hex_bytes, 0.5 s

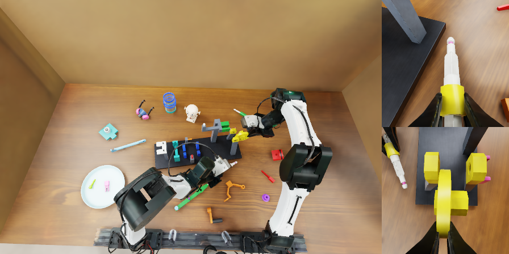R 254 760 387, -48 87 -8, -13 1 99, 9. L 137 863 261, 70 60 39, 48 1 -88, 21. Camera 895, 0 87 49, 100 0 0

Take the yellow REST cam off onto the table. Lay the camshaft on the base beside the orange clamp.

800800800800800800FFF76D7FD8797F37FA814E88
